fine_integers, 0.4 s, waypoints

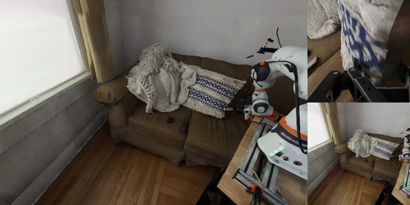R 445 352 79, -28 87 -40, 83 1 -56, 58. Camera -666 166 795, 57 56 -60, 74 -67 6
44531,35196,7941,-16430,-11456,-3849,5815

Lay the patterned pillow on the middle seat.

42405,29259,9914,-17050,-11134,-3792,1868
